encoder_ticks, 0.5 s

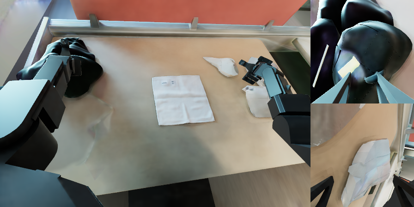R joints -50 23 6 -37 51 33 34, 651 -496 77, 56 -53 -64, 48 -42 77, 100. L joints 72 -42 -92 38 82 4 -36, 650 506 118, 57 21 -80, 8 -98 -20, 40. Camera 181 219 648, 44 -14 -88, -11 -99 10
1479,2305,2120,1632,2625,2418,2436,100,2866,1567,1001,2480,2983,2095,1644,40

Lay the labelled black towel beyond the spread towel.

1563,2324,2068,1343,2555,2595,2531,100,2854,1569,1017,2471,2974,2092,1638,0
